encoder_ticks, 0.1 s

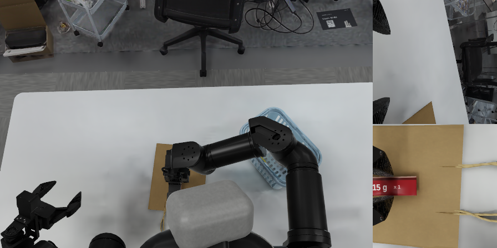R joints 92 -174 -62 -98 8 9 63, 313 77 28, 1 0 -100, 5 100 0, 30. L joints 33 7 60 -141 2 46 -77, 265 435 189, 75 -33 -57, -39 -92 3, 92. Camera 23 32 1295, 38 1 -92, -2 -100 -1
3096,65,1346,927,2143,2152,2764,30,2423,2128,2735,444,2068,2568,1169,92

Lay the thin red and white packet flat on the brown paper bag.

3127,76,1327,937,2167,2140,2781,47,2423,2128,2735,444,2068,2568,1169,92
